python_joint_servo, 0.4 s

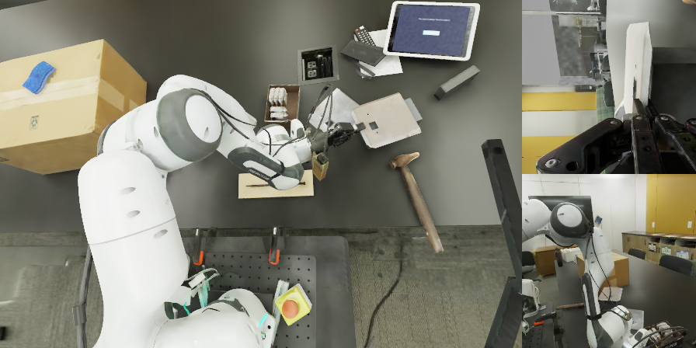R joints 14 68 -24 -108 -105 116 91, 533 -330 117, 35 -93 -8, -3 7 -100, 5. Camera 147 -203 954, 28 20 -94, 3 -98 -20
arm.servo_j([0.243, 1.189, -0.412, -1.891, -1.832, 2.024, 1.587])
arm.gripper.move(0.005)

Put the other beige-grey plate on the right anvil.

arm.servo_j([0.245, 1.181, -0.412, -1.901, -1.829, 2.025, 1.587])
arm.gripper.move(0.000)
